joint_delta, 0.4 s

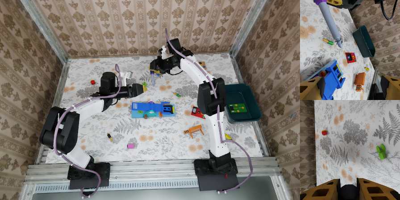R joints 17 133 119 -41 -41 32, 500 -19 157, 20 75 -63, 9 -65 -75, 21. L joints -24 95 52 17 50 -39, 352 35 179, 27 -92 -30, -39 -39 84, 66. Camera -138 -9 939, 49 1 -87, -3 -100 -2

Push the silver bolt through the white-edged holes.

R526519389624542540487 L540491601141551875501
